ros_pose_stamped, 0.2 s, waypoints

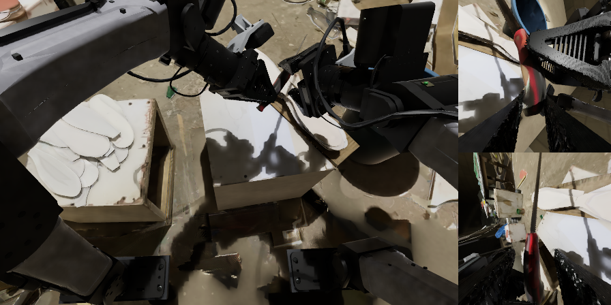R 348 -129 188, 68 40 -61, -46 -41 -78, 61. L 305 -76 189, -13 -78 -61, -51 -47 72, 34. Camera 43 7 545, 39 -3 -92, -4 -100 2
right_pose: {position: {x: 0.3480, y: -0.1291, z: 0.1877}, orientation: {x: -0.805, y: 0.399, z: -0.241, w: 0.368}}
right_gripper: {position: 0.0607}
left_pose: {position: {x: 0.3050, y: -0.0764, z: 0.1885}, orientation: {x: 0.855, y: -0.266, z: 0.059, w: 0.440}}
left_gripper: {position: 0.0336}

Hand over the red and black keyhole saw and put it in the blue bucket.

right_pose: {position: {x: 0.3593, y: -0.1252, z: 0.1798}, orientation: {x: -0.800, y: 0.405, z: -0.244, w: 0.370}}
right_gripper: {position: 0.0599}
left_pose: {position: {x: 0.3049, y: -0.0765, z: 0.1887}, orientation: {x: 0.855, y: -0.266, z: 0.058, w: 0.441}}
left_gripper: {position: 0.0000}
